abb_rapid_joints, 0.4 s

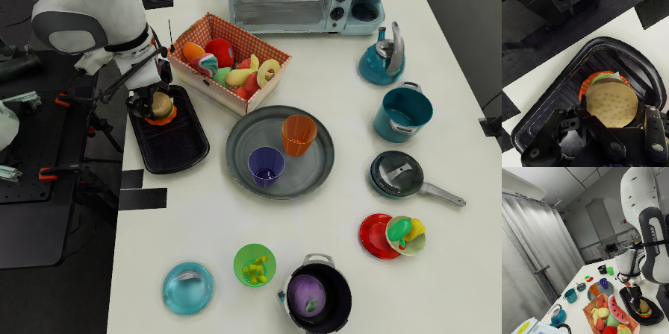R joints 5 13 3 -158 2 173 37, 376 51 41, 0 1 -100, 51 86 1, 63. Camera 559 -465 692, 4 45 -89, 100 -9 0
MoveAbsJ [5.0,13.5,2.6,-158.0,1.6,172.7,36.8], vmax, fine, tool0;
g_MoveTo 63.3;

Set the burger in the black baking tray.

MoveAbsJ [6.7,13.6,1.1,-156.9,-0.6,171.5,40.2], vmax, fine, tool0;
g_MoveTo 88.4;
